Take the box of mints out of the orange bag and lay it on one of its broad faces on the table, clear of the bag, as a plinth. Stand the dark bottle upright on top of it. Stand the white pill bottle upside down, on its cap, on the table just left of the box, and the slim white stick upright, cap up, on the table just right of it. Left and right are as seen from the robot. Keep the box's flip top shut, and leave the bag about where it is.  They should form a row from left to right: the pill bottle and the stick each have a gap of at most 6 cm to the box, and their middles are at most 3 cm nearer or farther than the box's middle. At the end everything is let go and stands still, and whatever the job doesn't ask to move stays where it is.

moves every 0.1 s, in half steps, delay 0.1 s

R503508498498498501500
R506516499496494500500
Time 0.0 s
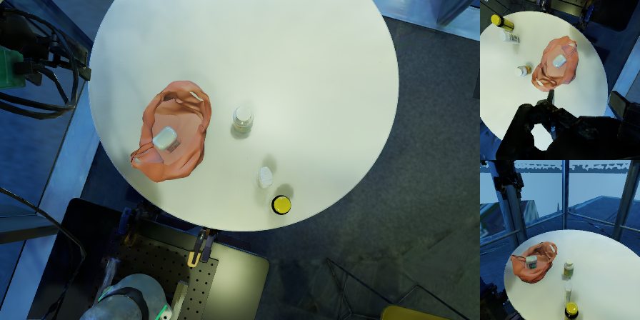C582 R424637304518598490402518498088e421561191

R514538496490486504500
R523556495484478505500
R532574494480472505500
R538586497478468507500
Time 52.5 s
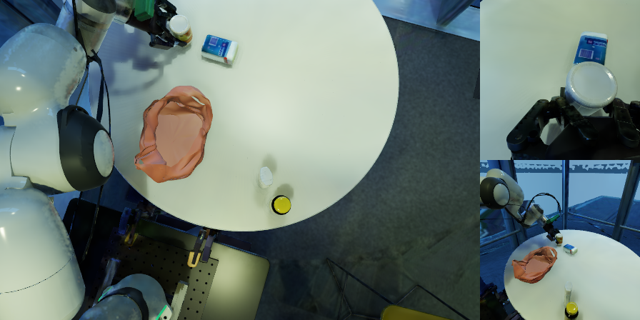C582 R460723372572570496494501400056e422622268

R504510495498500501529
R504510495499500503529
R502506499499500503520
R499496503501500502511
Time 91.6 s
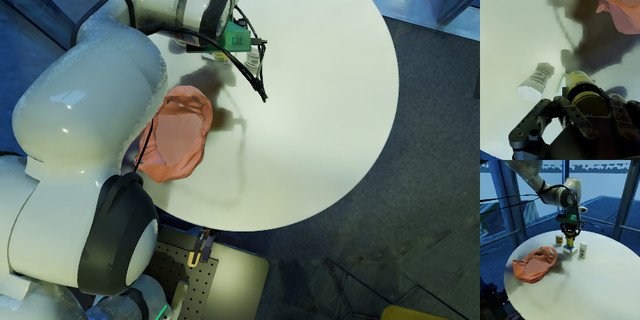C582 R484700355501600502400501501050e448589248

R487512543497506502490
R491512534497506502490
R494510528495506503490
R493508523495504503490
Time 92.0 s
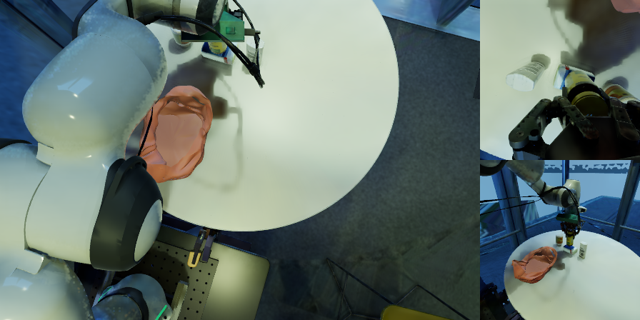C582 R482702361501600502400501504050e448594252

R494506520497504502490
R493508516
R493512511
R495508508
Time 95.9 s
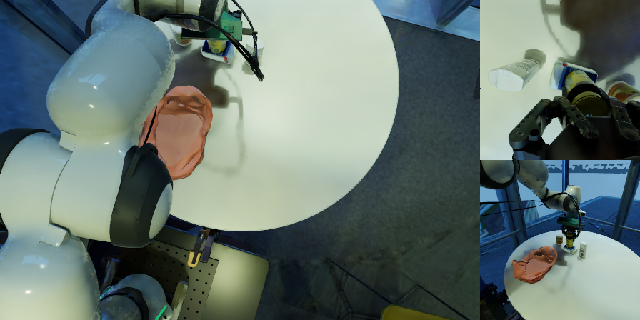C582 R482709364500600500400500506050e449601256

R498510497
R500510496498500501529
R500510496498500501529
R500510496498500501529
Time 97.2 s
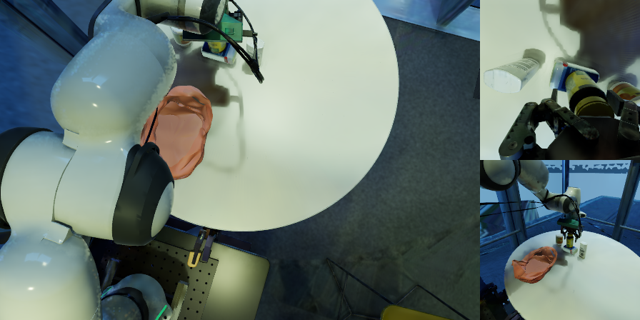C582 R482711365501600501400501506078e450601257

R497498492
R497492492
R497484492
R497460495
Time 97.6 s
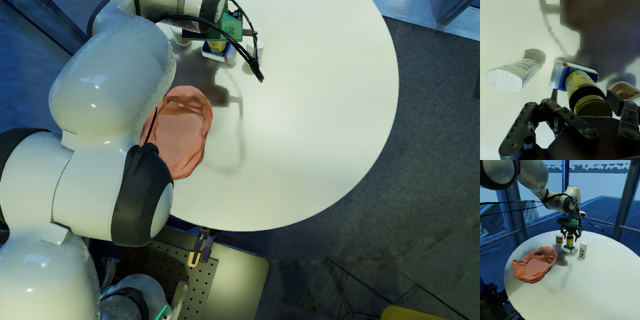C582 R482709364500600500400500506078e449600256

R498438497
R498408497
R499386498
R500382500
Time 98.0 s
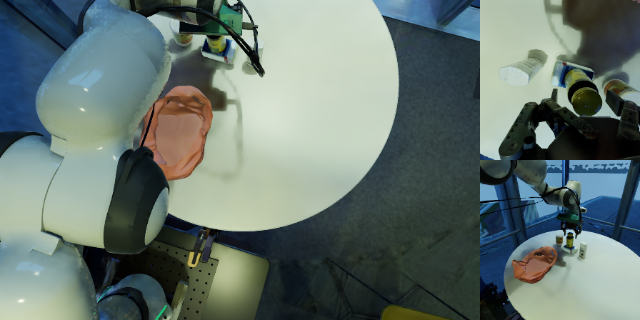C582 R481699364501600500400501506078e449597254

R499388503
R500418504
R501446506
R500476507
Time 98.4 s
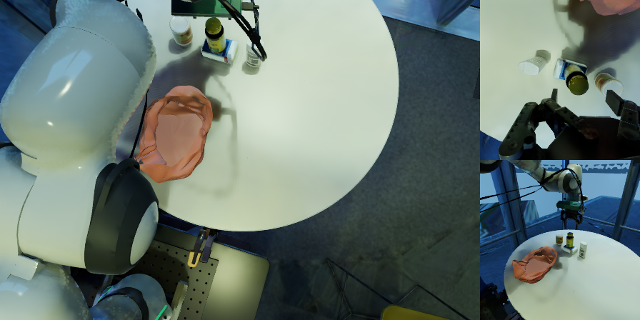C582 R481683363501600500400501506078e447591250

R501494509
R501504509
R502504511
R502504511
R502504511
R502504511
R500504512
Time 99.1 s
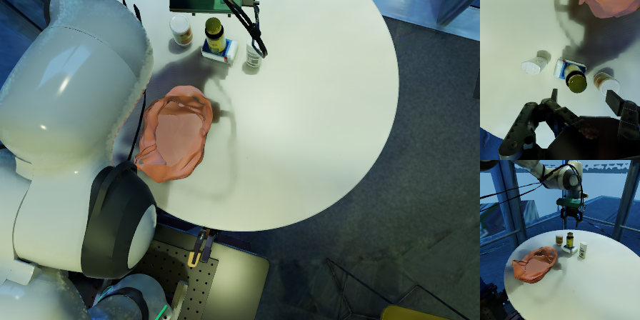C582 R481682363501600500400501506078e447591250

R500506512
R501506509
R499504506
hold
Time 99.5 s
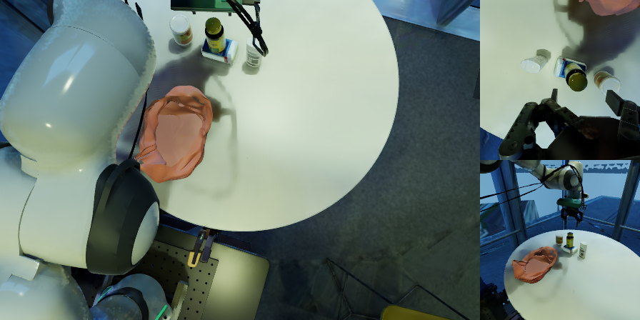C582 R482683364501600500400501506078e448592250

hold
hold
hold
hold
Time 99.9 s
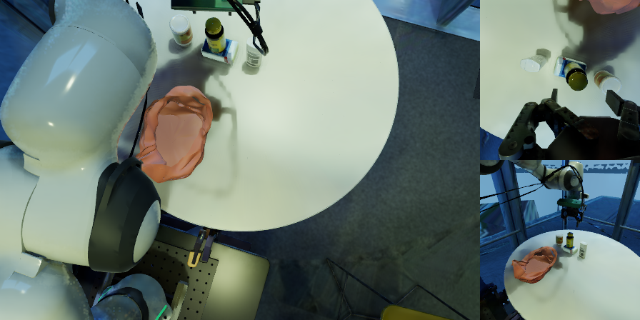C582 R481683364501600500400501506078e448592251

hold
hold
hold
hold
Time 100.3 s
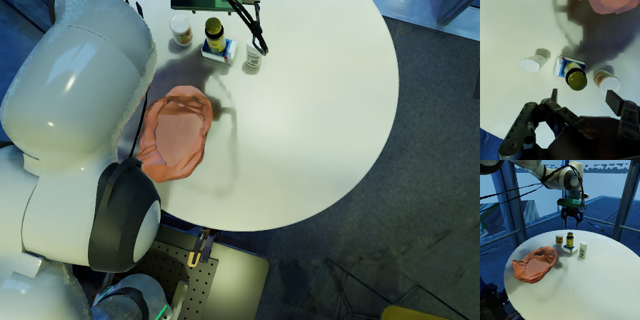C582 R481683364500600500400500506078e448592251

hold
hold
hold
hold
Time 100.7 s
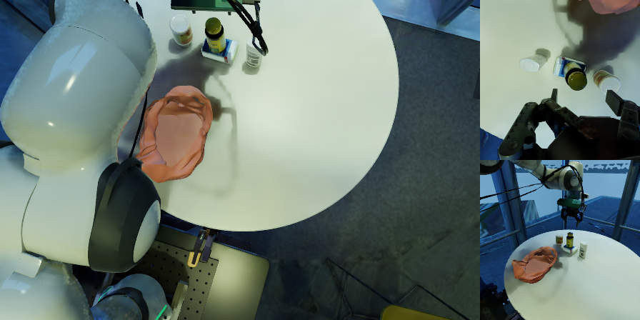C582 R481683364500600500400500506078e448592251

hold
hold
hold
hold
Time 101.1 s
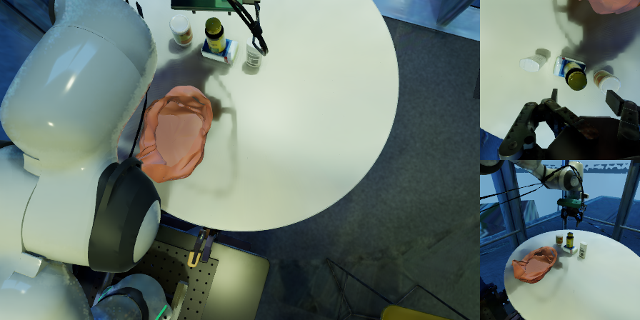C582 R481683364500600500400500506078e448592251

done
